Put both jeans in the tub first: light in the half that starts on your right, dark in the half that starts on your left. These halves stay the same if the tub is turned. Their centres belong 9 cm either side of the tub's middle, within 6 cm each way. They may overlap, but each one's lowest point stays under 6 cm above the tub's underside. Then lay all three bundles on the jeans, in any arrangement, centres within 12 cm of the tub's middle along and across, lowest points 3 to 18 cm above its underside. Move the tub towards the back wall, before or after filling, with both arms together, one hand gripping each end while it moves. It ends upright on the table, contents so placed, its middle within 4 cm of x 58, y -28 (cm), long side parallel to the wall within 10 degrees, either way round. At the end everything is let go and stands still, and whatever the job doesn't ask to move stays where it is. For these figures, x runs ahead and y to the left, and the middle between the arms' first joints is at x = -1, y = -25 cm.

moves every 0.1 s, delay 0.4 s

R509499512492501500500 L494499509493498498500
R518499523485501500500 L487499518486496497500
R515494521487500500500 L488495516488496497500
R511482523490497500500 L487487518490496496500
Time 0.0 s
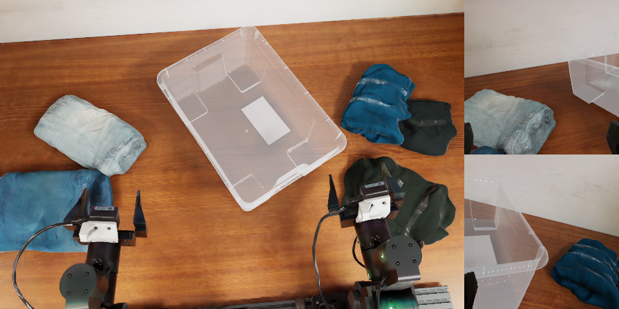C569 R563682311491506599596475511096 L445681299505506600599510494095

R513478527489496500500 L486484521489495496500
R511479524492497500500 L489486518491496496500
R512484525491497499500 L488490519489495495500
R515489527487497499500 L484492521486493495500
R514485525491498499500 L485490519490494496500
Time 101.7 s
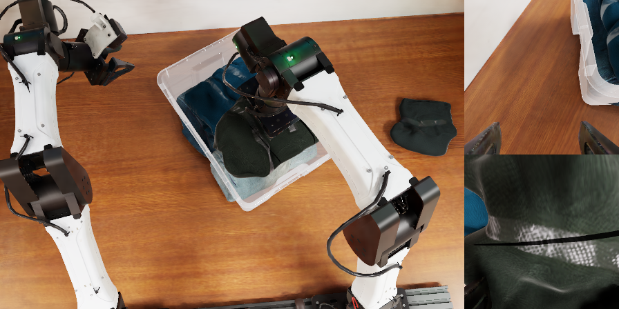C569 R518680337496598521554519418072 L444685378565564542551504414056

R508550499492501490490
R508543499493501491490
R508534499495501492490
R508531499495501492490
R508531499495501492490
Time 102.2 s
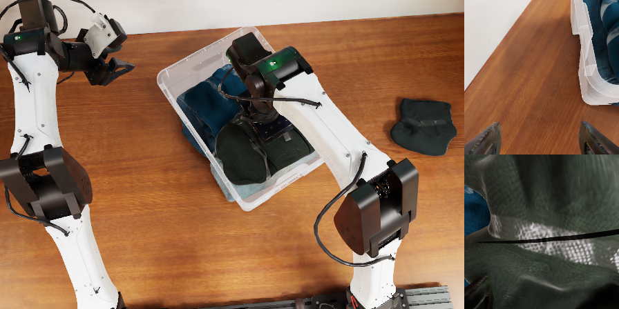C569 R519694337502599512553509416071 L444685378565564542551504414056

R508532499495501492490
R508531499496500492490
R508529499496500493490
R509529498496500493490
R509530497495500492490
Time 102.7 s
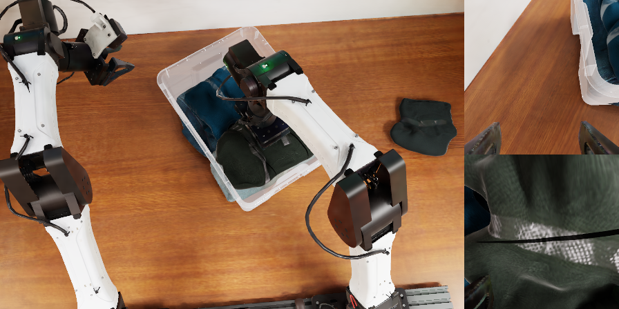C569 R519701337505600507554503416070 L444685378565564542551504414056

R509528497496501492490
R509526498496501493490
R509524498497500493490
R509523498497500493490
R509523498497500493490
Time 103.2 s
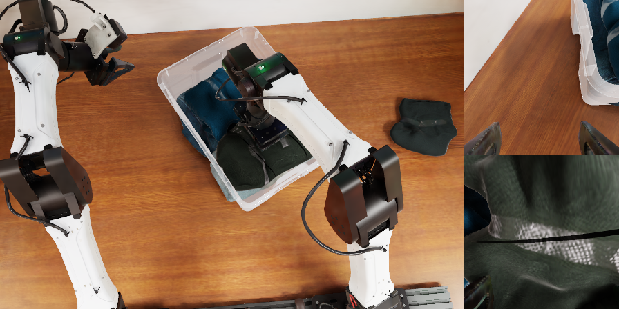C569 R519704337506600505554501416070 L444685378565564542551504414056

R509523498497500493490
R507520498497500494490
R505514499498500496490
R502508499
R502505499
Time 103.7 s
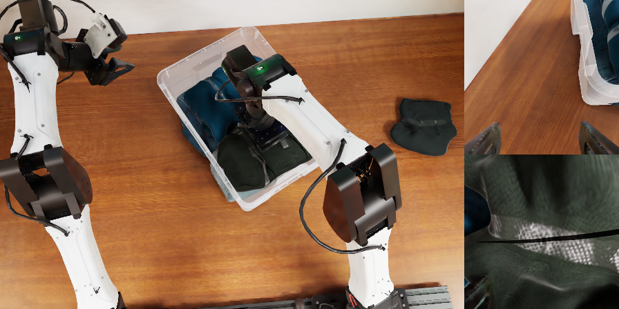C569 R519706336508600504554499416070 L444685378565564542551504414056

R501504499
R501502499
hold
hold
hold
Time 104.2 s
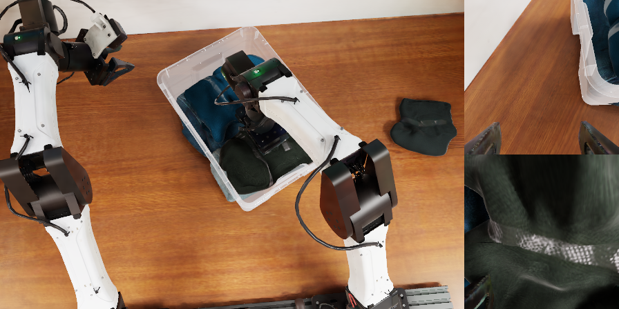C569 R521710336512599502553496416070 L444685378565564542551504414056

R500500499499500500514
R500500499499500500514
R500500499500500500512
hold
hold
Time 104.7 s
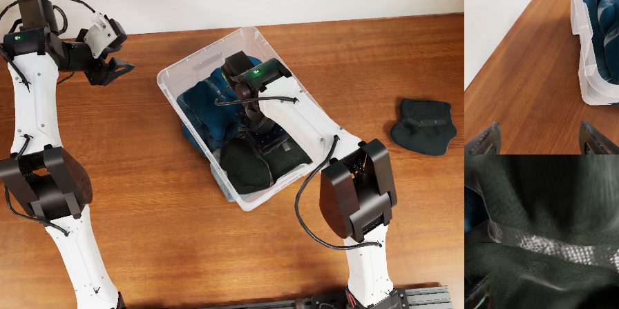C569 R521710336512599502553496416071 L444685378565564542551504414056

hold
R497475498502500501500
R495451497503500502500
R493432501510500507500
R490423508518500512500
R508436507515498510512
